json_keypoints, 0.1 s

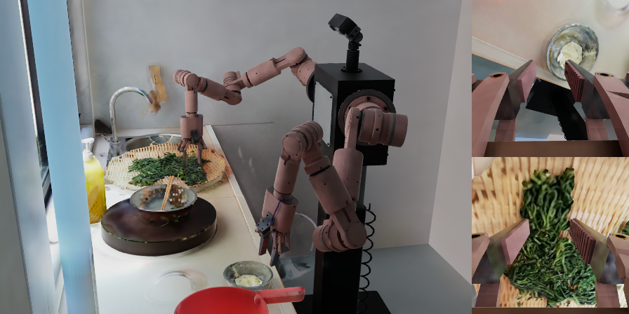R 470 -319 85, 1 0 -100, 95 30 1, 51. L 306 516 134, 12 -19 -97, 51 -83 23, 37. Camera 521 1713 844, -10 -93 -34, -99 11 0
{"right": {"points": [469.1, -319.2, 205.3, 436.5, -329.7, 85.0, 504.0, -308.4, 85.7]}, "left": {"points": [291.0, 539.3, 251.1, 320.3, 492.2, 140.9, 291.4, 539.9, 127.7]}}

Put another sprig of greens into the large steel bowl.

{"right": {"points": [465.9, -314.3, 174.9, 434.6, -324.9, 54.9, 497.5, -305.1, 54.9]}, "left": {"points": [291.1, 539.0, 251.3, 320.7, 491.6, 141.2, 291.2, 540.0, 127.9]}}
